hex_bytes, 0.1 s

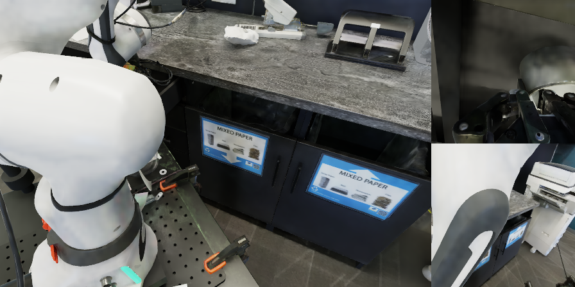R -283 518 832, 9 96 27, -97 3 24, 14. Camera 436, 0 70 71, 100 0 0

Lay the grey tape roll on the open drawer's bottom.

80B800818800800800FFF
